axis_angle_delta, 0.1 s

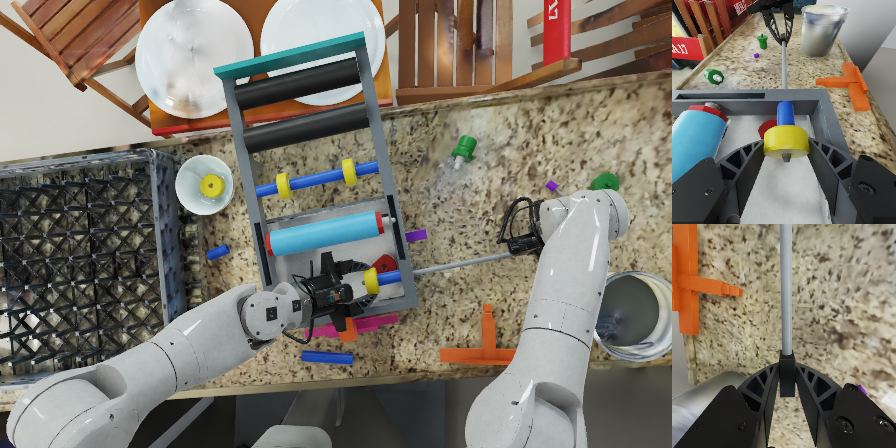R 430 -481 86, -21 -2 -98, 95 21 -21, 16. L 361 -154 96, 15 -71 -68, -98 -21 0, 52. Camera 476 -204 1101, 0 12 -99, 1 -99 -12

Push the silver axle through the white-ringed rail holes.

right rotation: 0.80 -0.52 -0.30 0.1; gripper: 0.0
left position: 0.1 0.0 0.1; rotation: 0.67 0.34 0.66 0.2; gripper: 6.3
